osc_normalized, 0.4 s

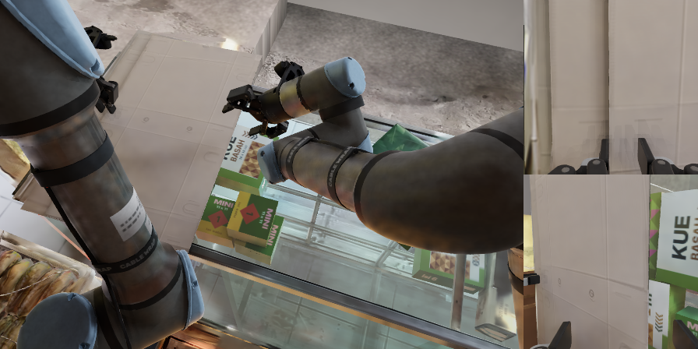R 546 246 72, -4 74 -67, 4 -67 -74, 88. L 506 588 38, 1 -12 -99, 6 -99 12, 29. Camera 5 -2 811, 49 17 -86, 32 -95 0

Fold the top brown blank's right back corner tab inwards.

[0.000, 0.000, 0.000, 0.000, 0.000, 0.000, -1.00, -0.001, 0.001, -0.021, 0.000, 0.000, 0.000, 0.32]
